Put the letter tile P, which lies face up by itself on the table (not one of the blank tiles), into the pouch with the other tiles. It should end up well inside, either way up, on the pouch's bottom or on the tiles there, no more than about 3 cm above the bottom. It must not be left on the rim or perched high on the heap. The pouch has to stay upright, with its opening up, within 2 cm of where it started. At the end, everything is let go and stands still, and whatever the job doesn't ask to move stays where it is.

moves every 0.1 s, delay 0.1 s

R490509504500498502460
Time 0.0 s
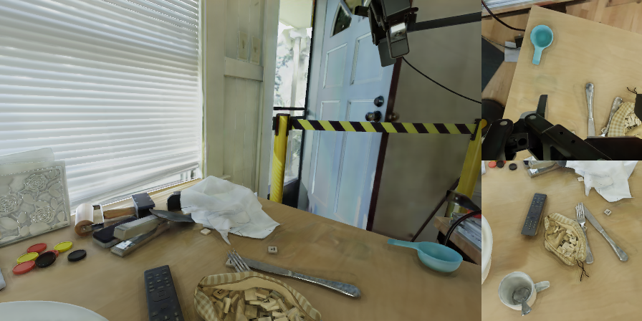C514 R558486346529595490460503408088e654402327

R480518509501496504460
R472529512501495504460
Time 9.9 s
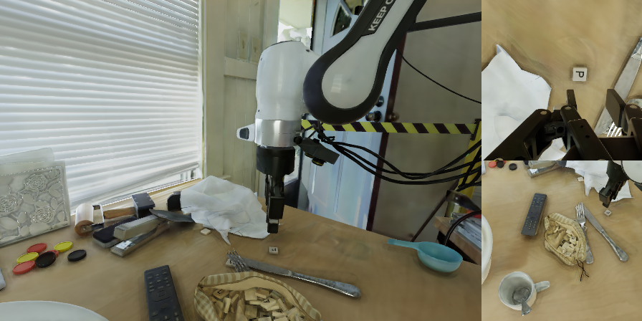C514 R517564362500600500495500400040e599418343

R502514502500501502500
R502512502
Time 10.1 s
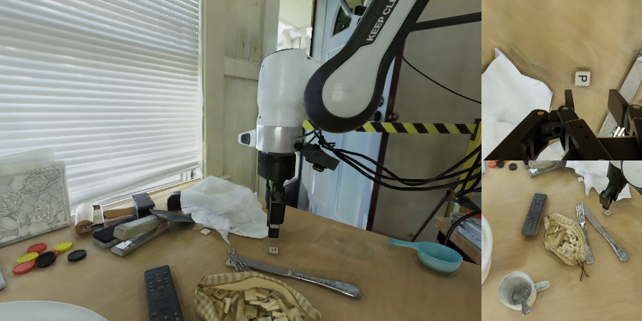C514 R517567363500600500494500400042e598420343

R502511502
R502510502500502501500
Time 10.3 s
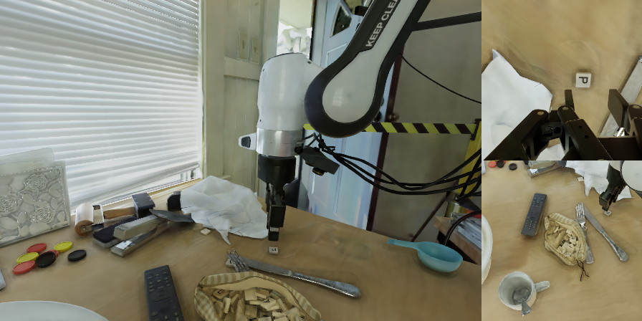C514 R517569363500600500494500400042e597420344

R502510502
R501509502
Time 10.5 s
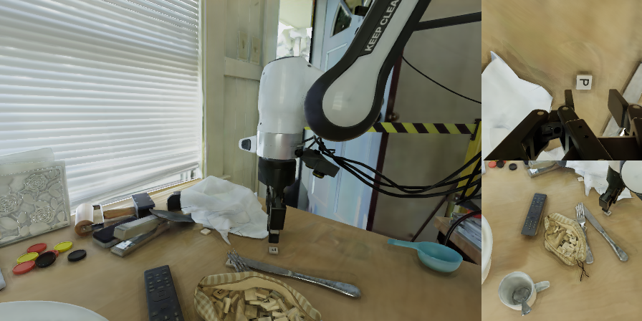C514 R518570363500600500494500400042e596421344

R500507502
R500505502
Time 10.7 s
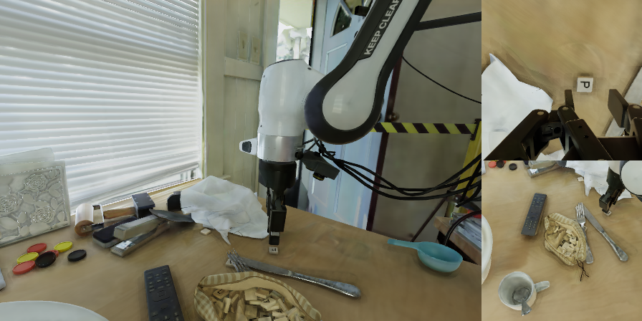C514 R518571363500600500494500400042e596421344

R500503502
R499502502
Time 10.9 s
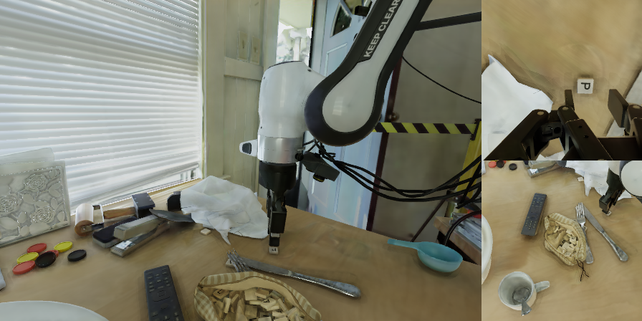C514 R518571363500600500494500400042e596422344

R499501502
R499501502
hold
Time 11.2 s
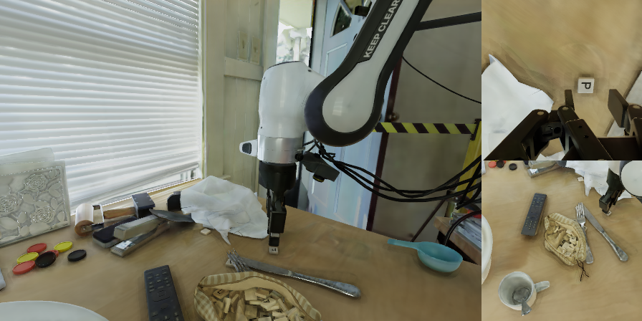C514 R518571363500600500494500400042e596422344

hold
hold
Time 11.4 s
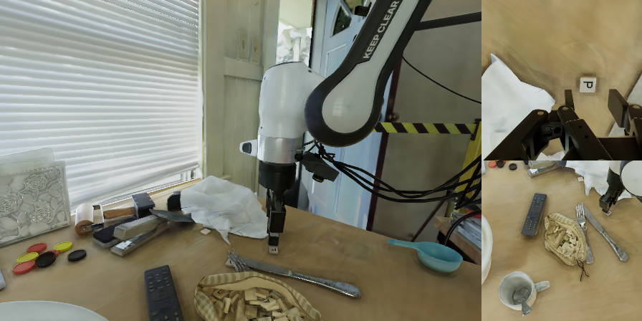C514 R518572364499600501494501400042e595422344

R501501498
R501500498
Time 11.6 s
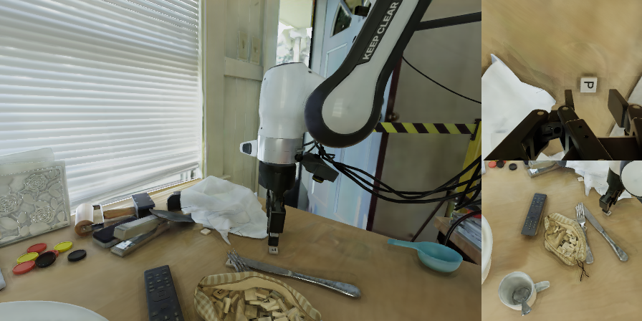C514 R518572364499600501493501400042e595422344

R501500498
hold
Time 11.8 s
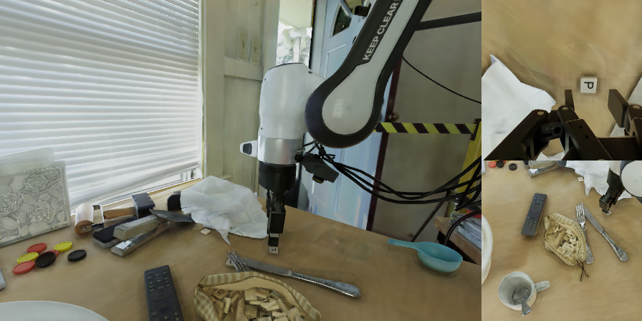C514 R518572364499600501493501400042e595422345

hold
hold
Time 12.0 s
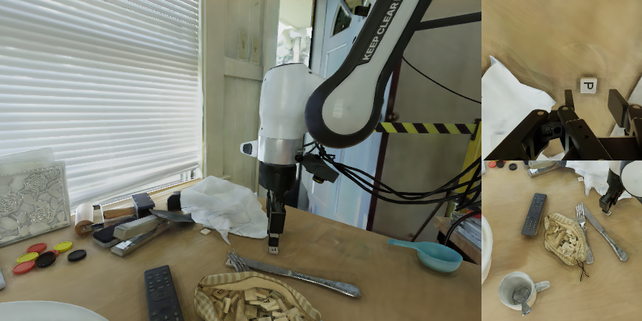C514 R518572364499600500493500400042e595422344

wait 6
R501501500
R502503500
R503505500500501499500
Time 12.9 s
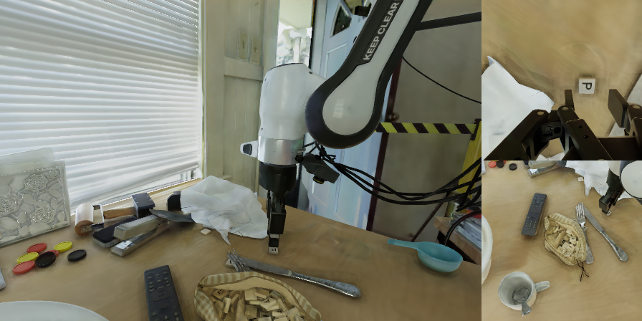C514 R518572363499600500493500400042e595422344

R503506500
R501509500
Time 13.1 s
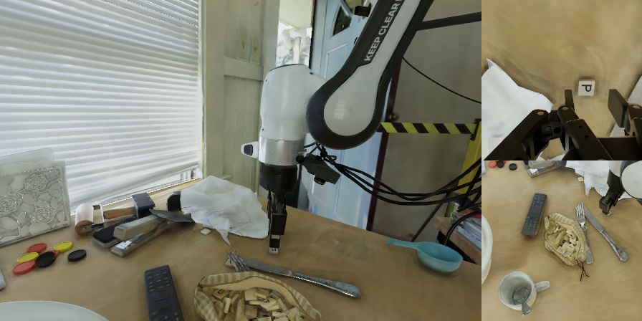C514 R519573363499600500492500400042e595422344

R500511501
R499510501
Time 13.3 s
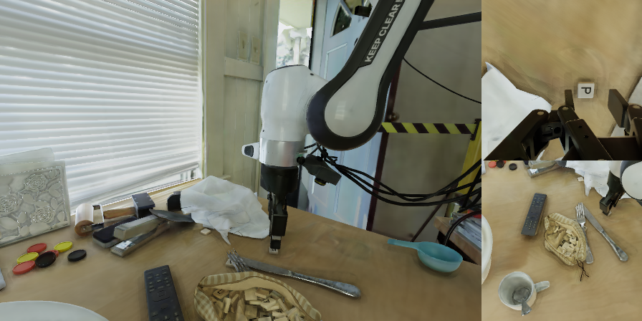C514 R519573363499600500492500400042e595422344

R499511501
R498511502
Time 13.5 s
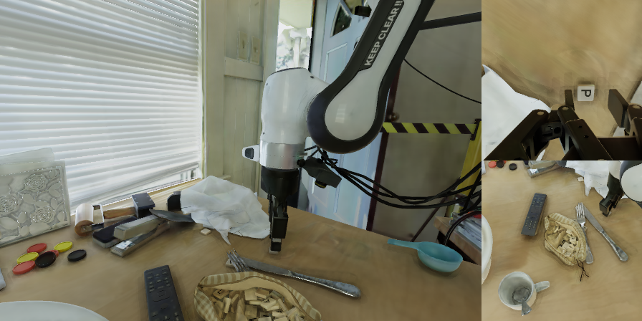C514 R519574363500600500492500400042e594423345

R498510502
R497511502
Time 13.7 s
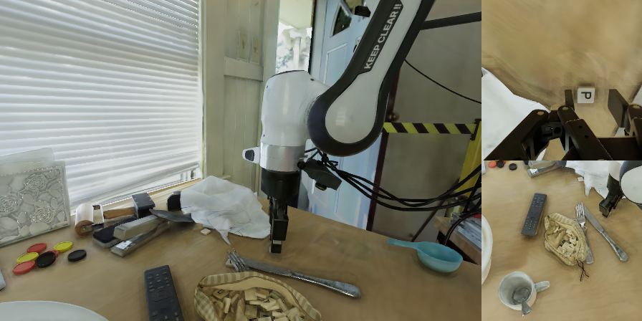C514 R519575363500600500492500400042e594423345

R497511502
R496510503
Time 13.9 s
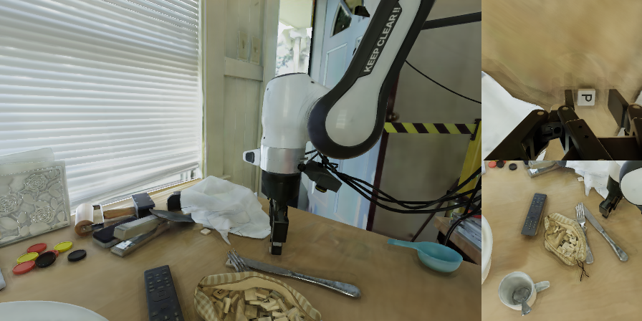C514 R520577362500600500492500400042e593424345

R496511503
R496512503
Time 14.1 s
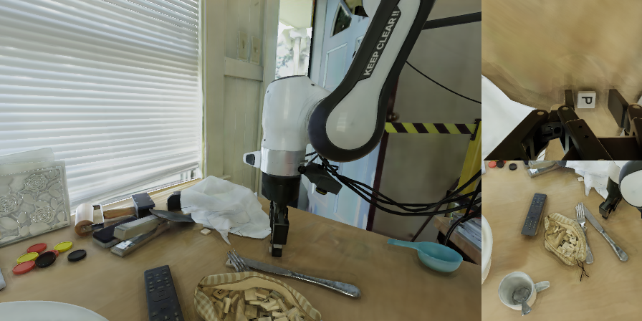C514 R520578362500600500492500400042e593424345

R495513503
R495514503
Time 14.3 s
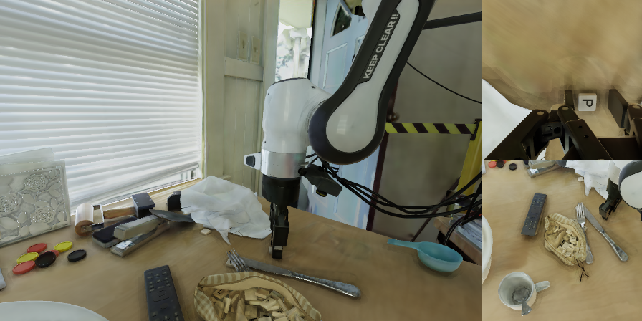C514 R520579362500600500492500400042e592425345

R494514503
R495517503
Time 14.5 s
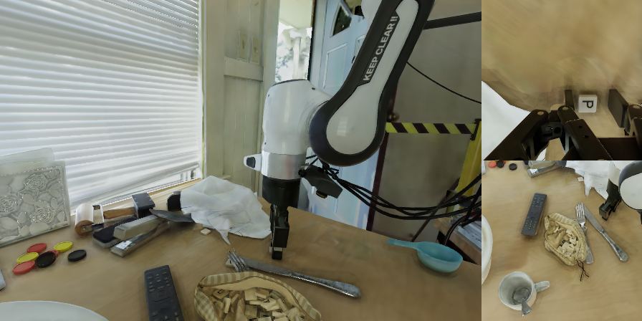C514 R520579362499600500491500400042e592425345

R500500500
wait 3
R500499501500500500460
R500498501500500500460
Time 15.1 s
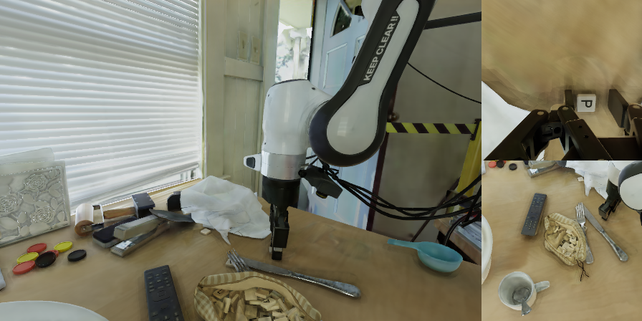C514 R520579362499600500492500400039e592425345

R501498501500500500460
R502500501500500500470
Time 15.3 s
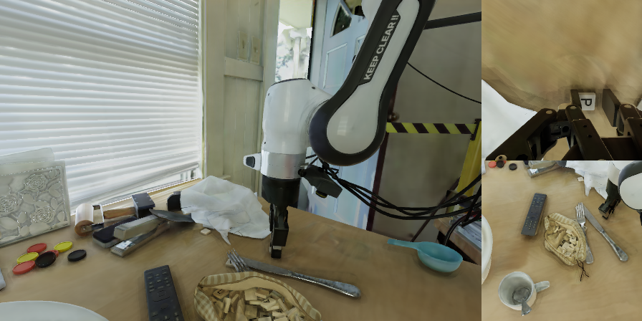C514 R520578362499600500492500400025e592425345

R502500501500500500479
R502500501500500500482
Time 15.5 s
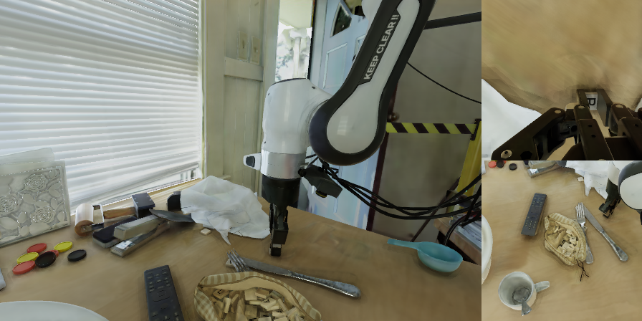C514 R519578362499600500492500400017e592425345

R502500501500500500482
R502500501500500500482
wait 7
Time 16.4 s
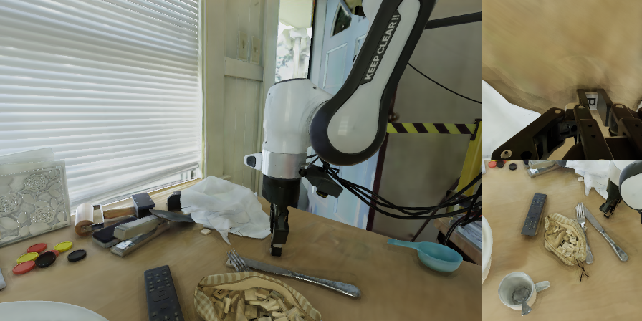C514 R520578362499600500491500400017e592425345

hold
R500490500
R500481500
R498463496500499499490
R496448491500497499490
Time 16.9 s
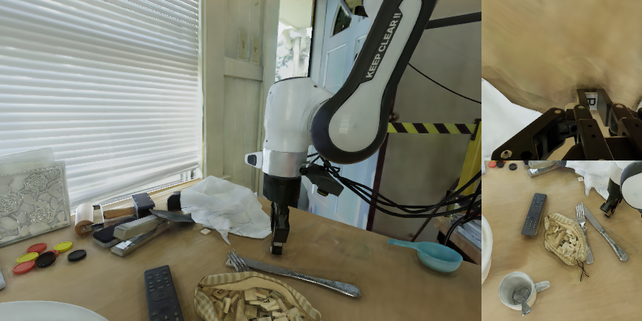C514 R520577363499600500491500400017e593424345

R492440477500496499490
R489438463499495499490
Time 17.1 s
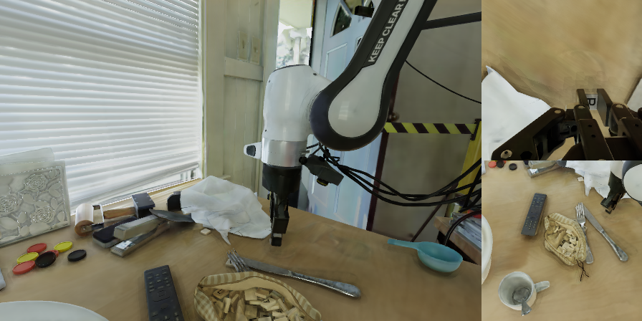C514 R519571362499600500492500400017e597421343

R488449453499495499490
R488461450499496499490
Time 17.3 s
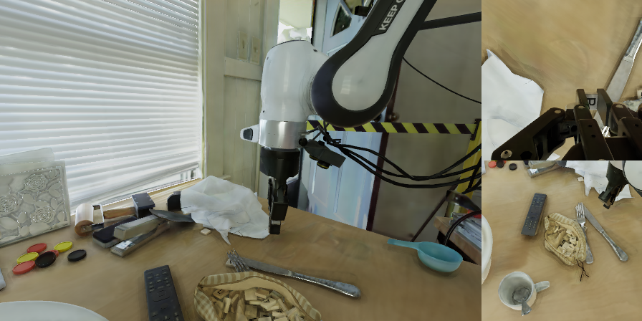C514 R517562358499600500494500400017e601417341

R489473454500497499490
R488483455500497498490
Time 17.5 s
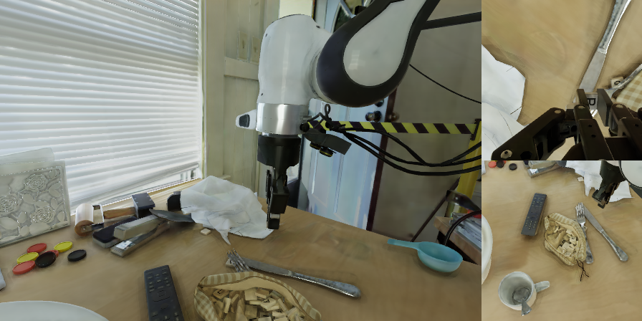C514 R515556351498600500497500400017e604414338

R486489455500497498490
R484492457500497498490
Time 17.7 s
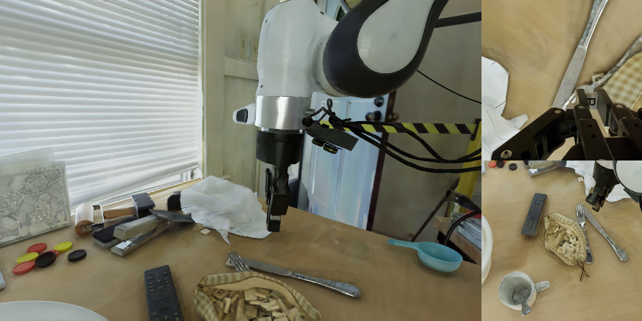C514 R514554344499600500498500400017e605413336

R481497457500497499490
R478502457501497499490
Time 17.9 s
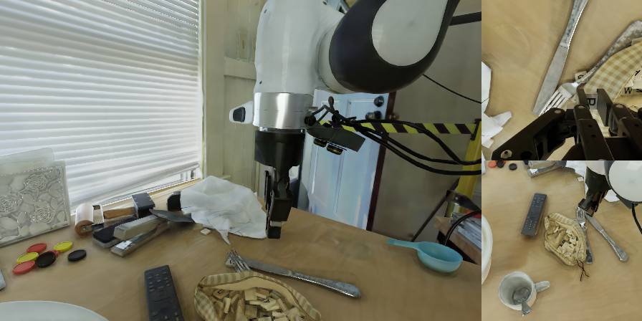C514 R513553337499600499500499400017e605413334

R478507459501497498490
R478516463501497498490
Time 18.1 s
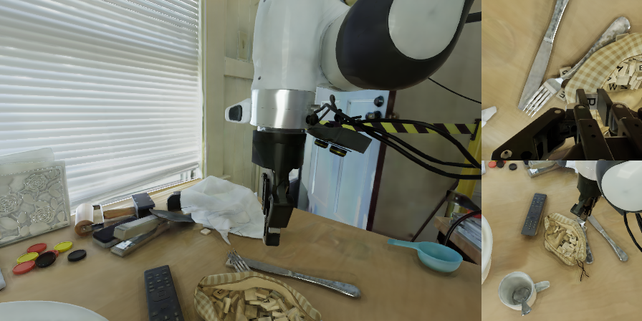C514 R512553331499600499501499400017e604414333

R479521469501498498490
R480523475500498498490
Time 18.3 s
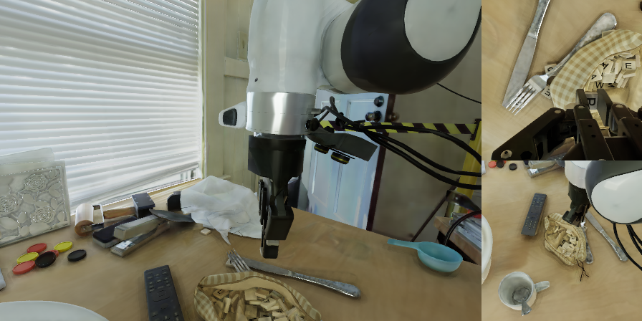C514 R510556325500600500503500400017e601416331

R481521481
R481519486500498500490
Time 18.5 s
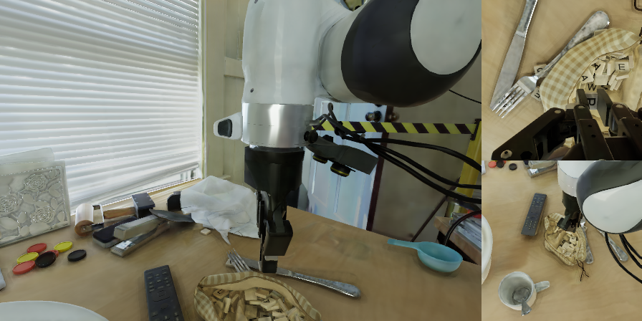C514 R510558322501600499504499400017e599417331

R482517489
R484515490501498501490
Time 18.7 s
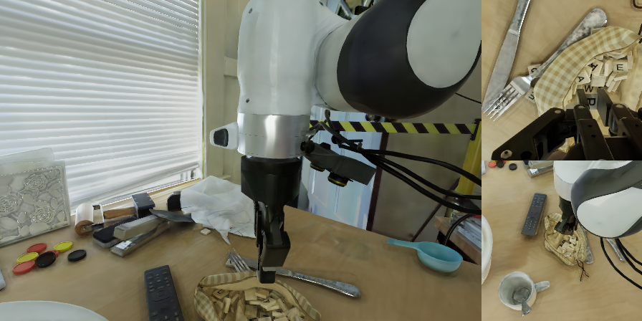C514 R509561321501600499505499400017e597419330

R485513491
R485512491
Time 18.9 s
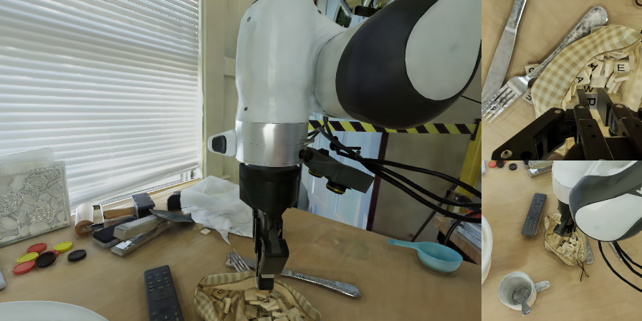C514 R509563321501600499505499400017e596420330

R485510492500498501490
R485510493
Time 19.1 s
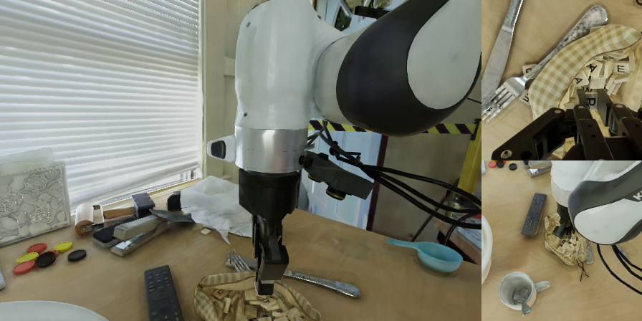C514 R508564320501600500506500400017e595420330

R486511494
R486509495
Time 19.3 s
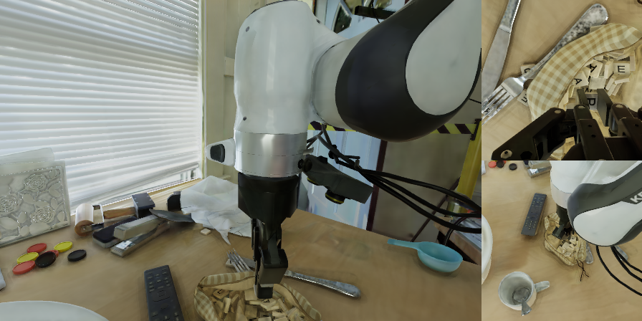C514 R508565320501600499506499400017e594421330

R487506495
R487504495
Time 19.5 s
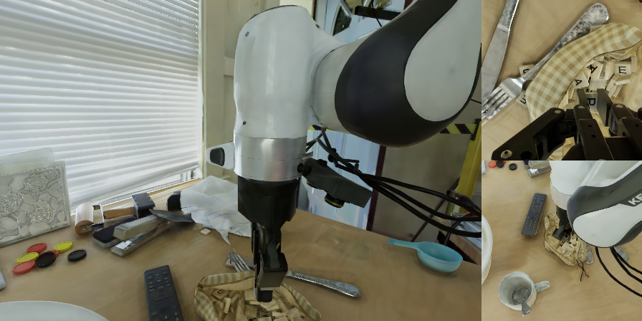C514 R508566320501600499506499400017e593422330

R487502495
R487502495
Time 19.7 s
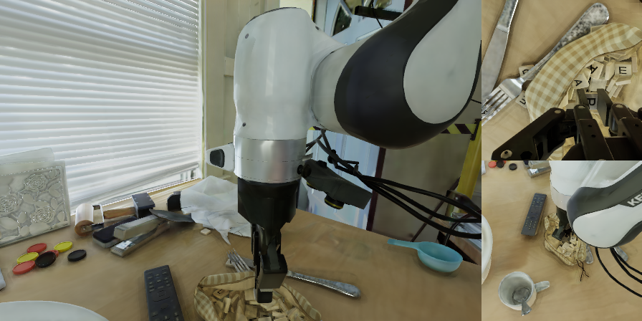C514 R508566320501600499506499400017e593422330

R487502495
R489503495
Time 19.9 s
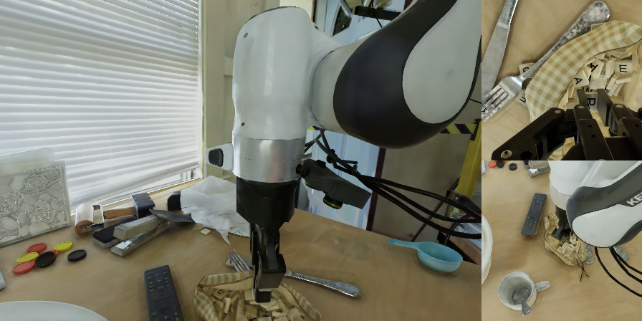C514 R507566319501600500507499400017e593422330

R492503496
R496502498
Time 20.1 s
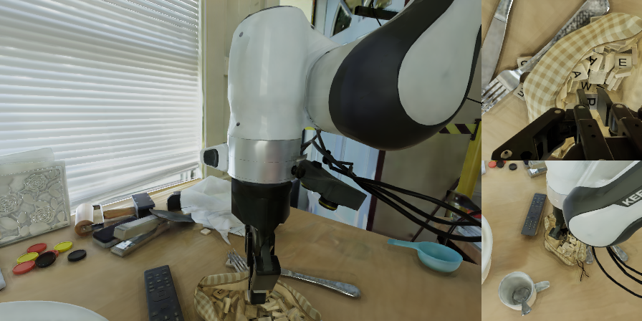C514 R505567319500600500508499400017e592423330

hold
hold
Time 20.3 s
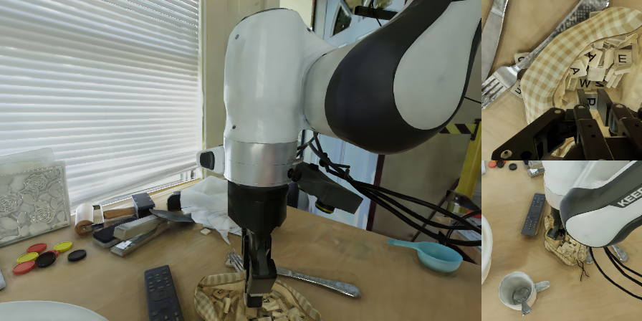C514 R504567318500600499508499400017e591424330

R502498500
R502498500
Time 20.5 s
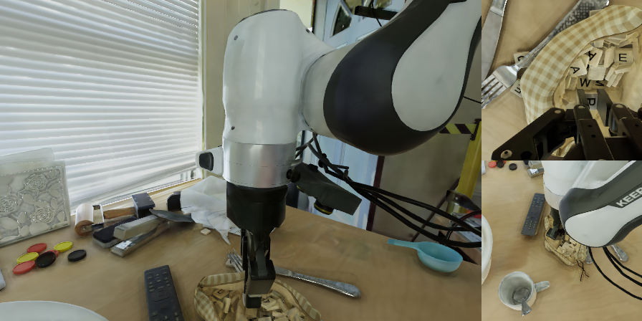C514 R504567318500600499508499400017e591424330

R502498500
R502498501
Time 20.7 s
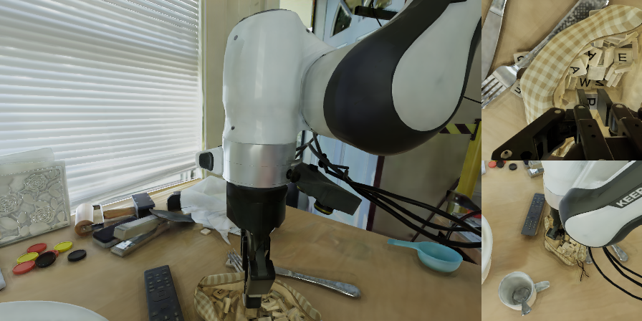C514 R504567318500600500507499400017e591424330

R502498501
R502498501
R502498501
R502498501
R502498501
R502498501
R501498501
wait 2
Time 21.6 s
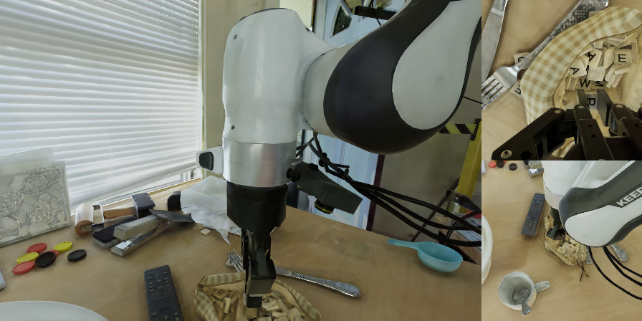C514 R504567318500600500507500400017e591424330

hold
hold
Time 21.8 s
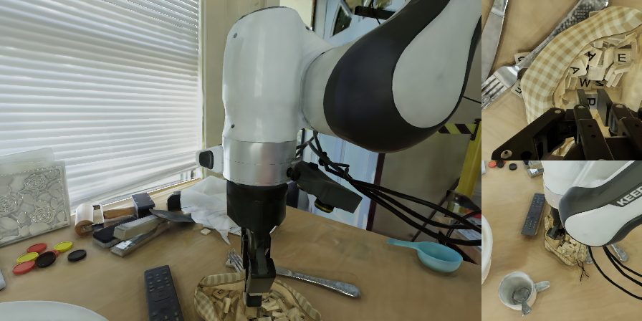C514 R505567318501600500507500400017e591424330

hold
R501505500
R500510500
R500514500
R498518500
R497519500
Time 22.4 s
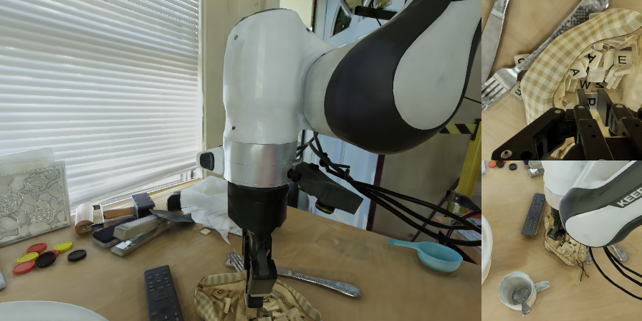C514 R505568318501600500507500400017e591424330

R495519500
R493516500
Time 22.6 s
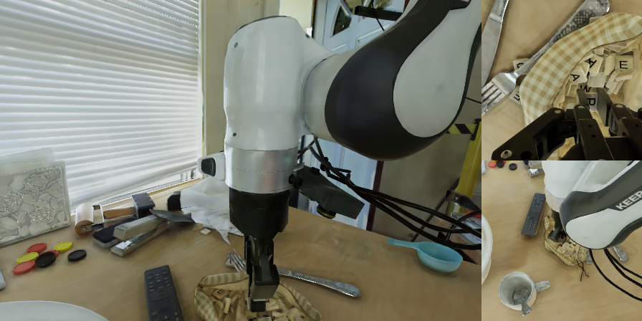C514 R506569318502600500508500400017e590424330

R492514500
R491511500500501502514
